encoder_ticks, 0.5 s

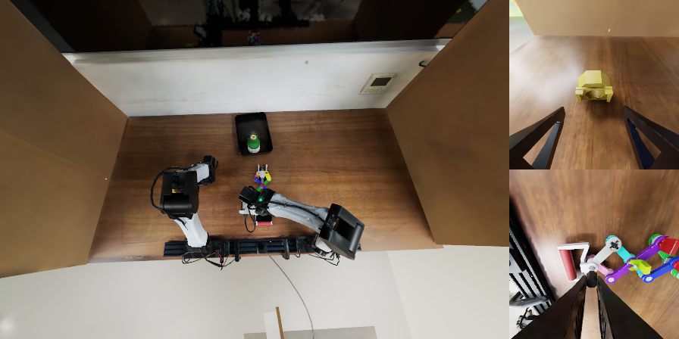R joints 59 96 59 -54 2 -26, 145 -11 66, 2 -2 -100, 100 -7 3, 15. L joints -2 115 58 -41 -62 -100, 296 388 55, -5 88 -47, 100 5 0, 79. Camera 28 26 910, 37 0 -93, -4 -100 -1
2715,3137,2718,1437,2074,1750,15,2028,3359,2704,1583,1343,912,79

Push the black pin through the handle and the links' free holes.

2717,3135,2710,1444,2075,1693,0,2028,3359,2704,1583,1343,912,80
